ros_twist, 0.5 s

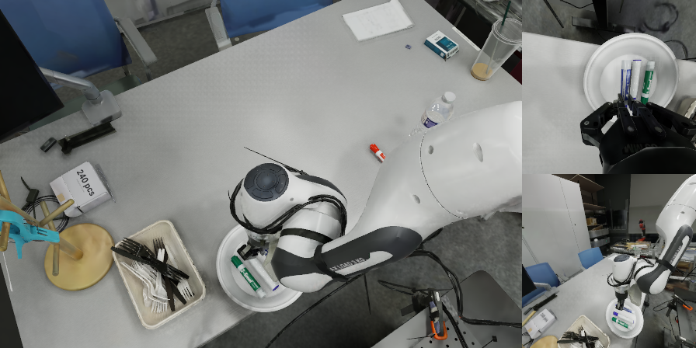R 501 130 54, 0 1 -100, -13 99 1, 17. Camera 277 276 934, 40 -24 -89, -53 -85 0

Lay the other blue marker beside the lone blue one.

twist: {linear: {x: 0.000, y: 0.000, z: -0.043}, angular: {x: 0.00, y: 0.00, z: 0.00}}
gripper: {position: 0.000}
